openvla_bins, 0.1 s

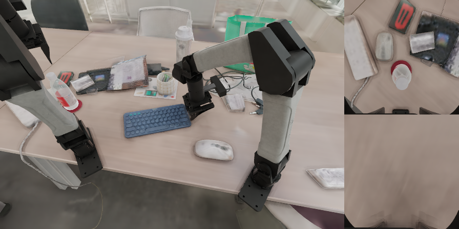R 76 -4 690, 23 57 79, 24 76 -61, 53. L -440 -171 531, -19 38 91, 84 -41 34, 55. Camera 542, 0 -64 -77

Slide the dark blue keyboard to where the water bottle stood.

136 126 125 128 133 125 187 128 128 129 128 128 128 191
